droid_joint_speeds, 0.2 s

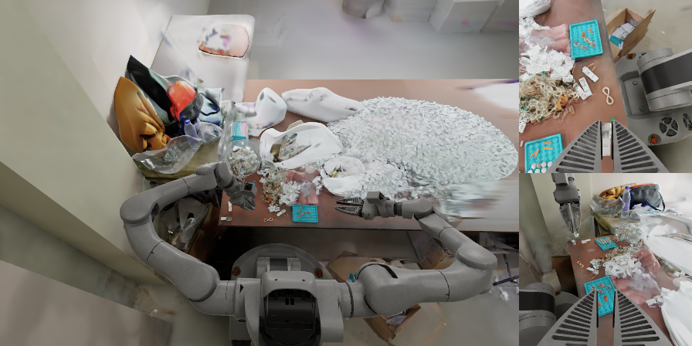R joints 65 -88 -174 -88 63 25 54, 461 -273 174, 32 81 -49, 93 -37 0, 23. L joints -33 62 116 -113 -34 26 -53, 472 130 132, 2 -37 -93, -98 18 -9, 15. Camera -131 50 1296, 57 3 -82, 2 -100 -3

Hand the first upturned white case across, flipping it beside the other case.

[0.00, 0.00, 0.00, 0.00, 0.00, 0.00, 0.00, 0.79, -0.04, -0.42, 0.01, -0.25, 0.34, 0.82, -0.01, 0.89]
